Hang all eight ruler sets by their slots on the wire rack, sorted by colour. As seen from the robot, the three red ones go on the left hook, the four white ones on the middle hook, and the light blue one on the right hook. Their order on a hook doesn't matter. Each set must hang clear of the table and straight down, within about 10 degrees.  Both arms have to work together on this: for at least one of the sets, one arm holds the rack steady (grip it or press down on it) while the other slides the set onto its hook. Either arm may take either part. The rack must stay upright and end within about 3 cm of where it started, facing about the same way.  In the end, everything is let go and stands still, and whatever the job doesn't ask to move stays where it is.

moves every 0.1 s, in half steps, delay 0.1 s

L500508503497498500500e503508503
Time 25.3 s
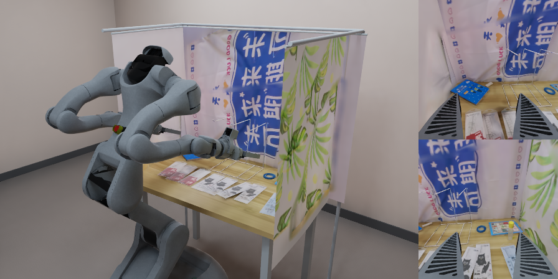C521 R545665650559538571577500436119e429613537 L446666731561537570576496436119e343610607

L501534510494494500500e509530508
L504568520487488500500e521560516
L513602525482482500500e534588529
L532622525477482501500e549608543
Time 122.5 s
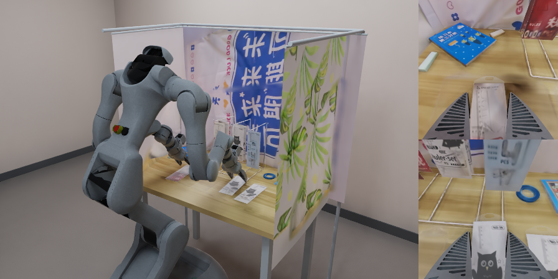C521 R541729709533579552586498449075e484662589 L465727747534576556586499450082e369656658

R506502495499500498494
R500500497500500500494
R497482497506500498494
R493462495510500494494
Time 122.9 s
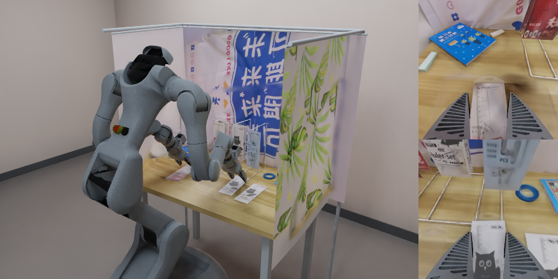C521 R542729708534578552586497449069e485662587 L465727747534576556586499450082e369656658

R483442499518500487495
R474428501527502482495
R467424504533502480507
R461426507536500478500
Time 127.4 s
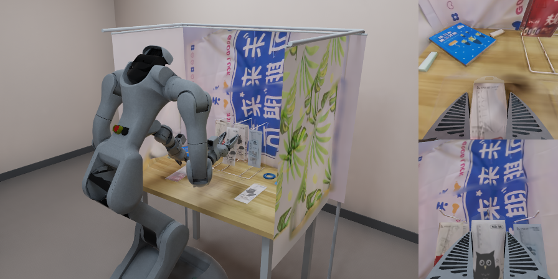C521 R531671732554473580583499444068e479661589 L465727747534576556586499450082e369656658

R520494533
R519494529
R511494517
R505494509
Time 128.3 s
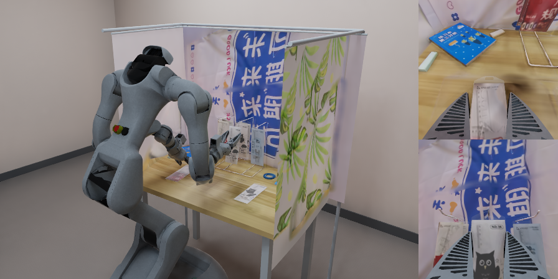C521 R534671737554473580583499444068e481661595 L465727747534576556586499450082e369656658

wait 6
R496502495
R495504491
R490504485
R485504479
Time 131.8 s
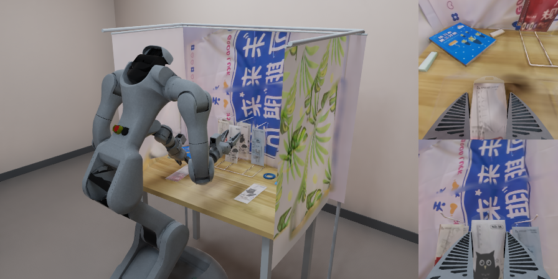C521 R534669736553473580583498444068e480661592 L465727747534576556586499450082e369656658

R504492505
R501492502
R501492502
R501492502
R501492502
R501494502
R501496502
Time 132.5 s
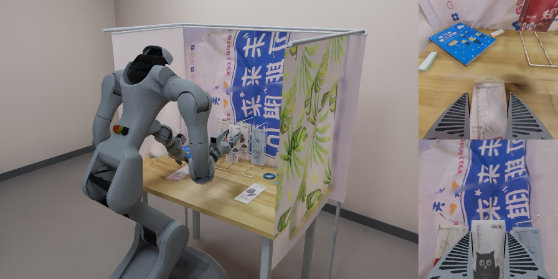C521 R534669736553473580583498444068e481661593 L465727747534576556586499450082e369656658

hold
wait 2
R503498503
R502496506
R504500507
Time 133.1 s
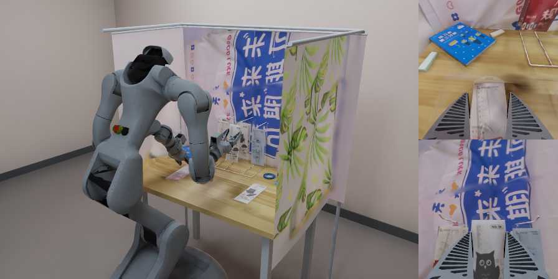C521 R535668737553472580583498444068e481661593 L465727747534576556586499450082e369656658

R504504507
R505506509
R505506509
R506506510
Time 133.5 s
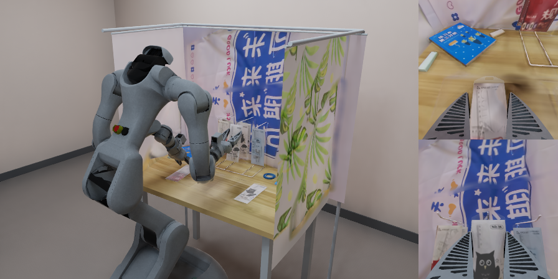C521 R536669738553473580583498444068e481661595 L465727747534576556586499450082e369656658

R505506512
R506506513
R507508515
R503504510
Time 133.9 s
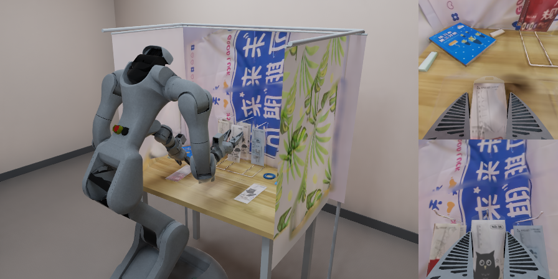C521 R538670740554473580583498444068e482660599 L465727747534576556586499450082e369656658

R497500505
R494500502
R496500501
R496500501
R496500501
R496500501
hold
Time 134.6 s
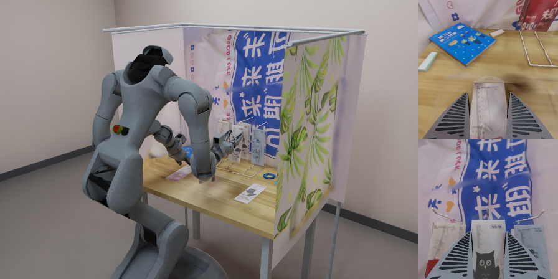C521 R538671741554473580583498444068e482660601 L465727747534576556586499450082e369656658

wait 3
R504500507
R507500515
R514502522
R519502529
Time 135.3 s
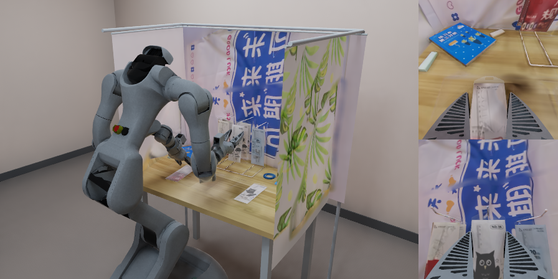C521 R539671743553473580583498444068e483660603 L465727747534576556586499450082e369656658

R518500527
R515498524
R509498514
R504498507
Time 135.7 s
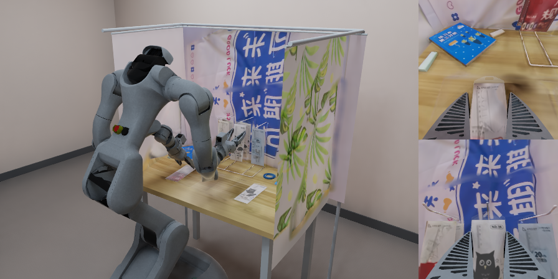C521 R542671747553473580583498444068e484658609 L465727747534576556586499450082e369656658

hold
hold
hold
hold
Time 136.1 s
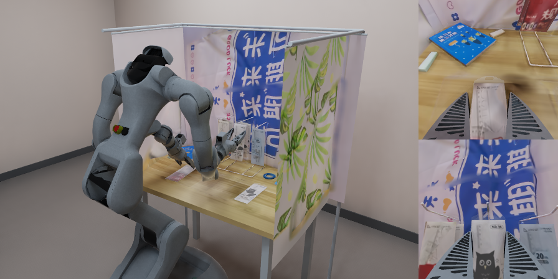C521 R542671748553472580583498444068e484658610 L465727747534576556586499450082e369656658

R499502498500500500519
R499502498500500500519
R489508481491500505513
R478514464485500510500
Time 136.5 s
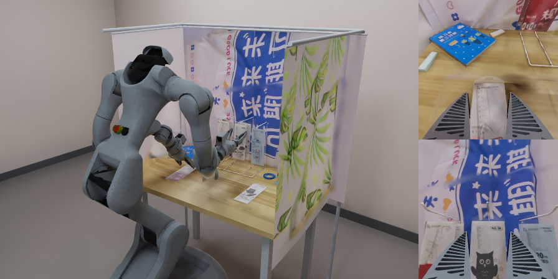C521 R542670748553473580583498444084e484658608 L465727747534576556586499450082e369656658

R466536437473500518500
R475534448478500514500
R464538436472500516500
R475558445466502521500
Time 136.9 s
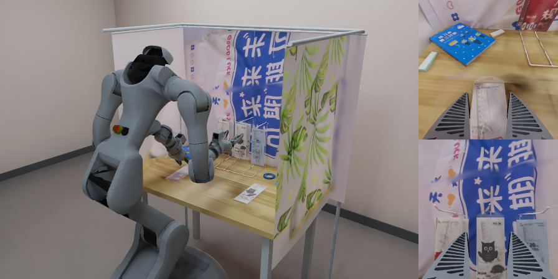C521 R536673740555489583583499445086e480661588 L465727747534576556586499450082e369656658

R477576457460502523500
R491586476460502523500
R497588487461502525500e471496509
R499590493461504525495e472498532
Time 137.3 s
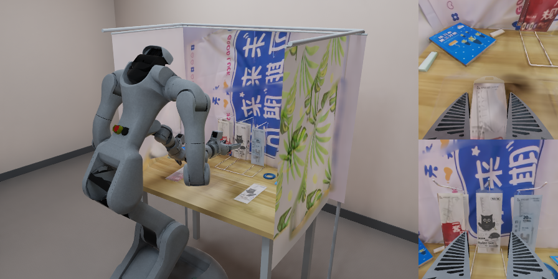C521 R533687734555520581583498444086e476661579 L465727747534576556586499450082e369656658

R495588494462504527495
R502582496464504525494
R506576498464504522494
R503570500467502520494
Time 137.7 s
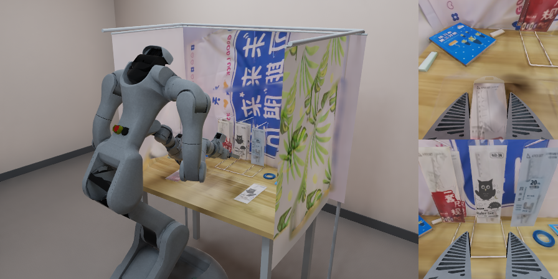C521 R532706733550550571582498443078e472660588 L465727747534576556586499450082e369656658

R501562502471502519494
R508552506476502515494
R512544514478502514495
R518534521483502511500
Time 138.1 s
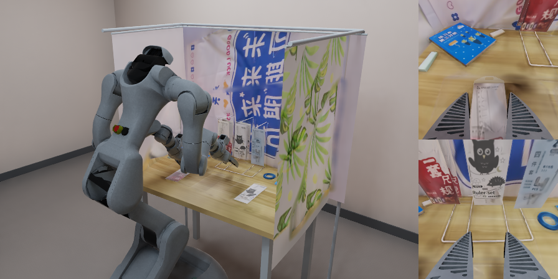C521 R533719734543569559582497443068e473658603 L465727747534576556586499450082e369656658

R519526526486500509500
R518522521488500507500
R515520518490500506500
R512516514494500505500
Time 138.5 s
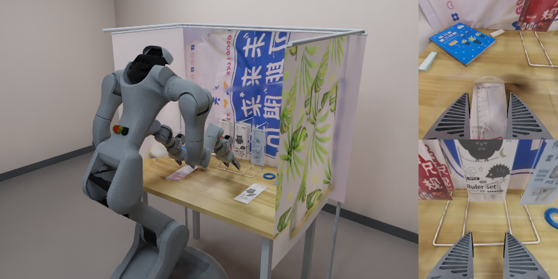C521 R536725738539576551582497443067e477655615 L465727747534576556586499450082e369656658

R511516509
R508514504497500503500
R508512501e521500506
R506508500e521502500
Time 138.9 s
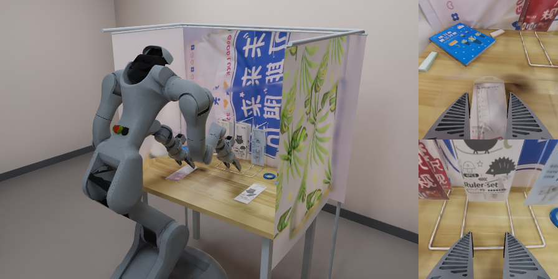C521 R537728741536579550582498443067e480653620 L465727747534576556586499450082e369656658

R513506497
R509506498
R503506497
R503504497
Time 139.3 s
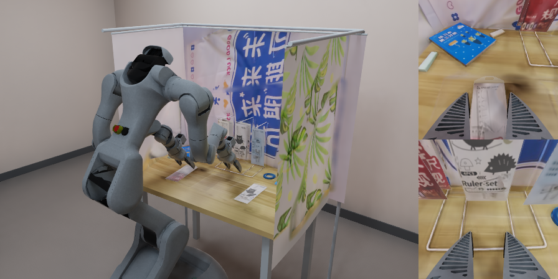C521 R538729741537579550582498443067e482654619 L465727747534576556586499450082e369656658

R503504497
R502504499
R502504499
Re512502498
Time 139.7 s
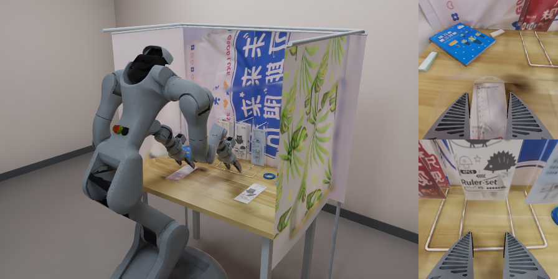C521 R538730741537579549582498443067e482654619 L465727747534576556586499450082e369656658

Re512502498
R507502496
R506502498
R503500497
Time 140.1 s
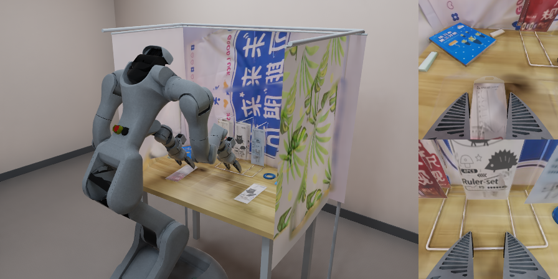C521 R537730741536579550582498443067e483654619 L465727747534576556586499450082e369656658

hold
hold
hold
hold
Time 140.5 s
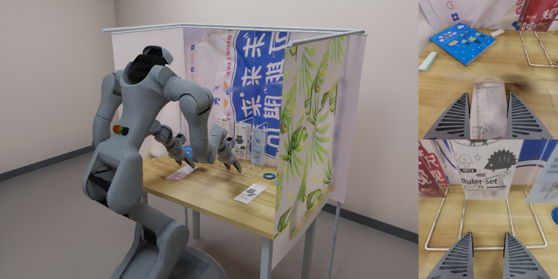C521 R538730740537579549582497443067e483654619 L465727747534576556586499450082e369656658

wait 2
R497500497
R494500492
R487502485
R481508477
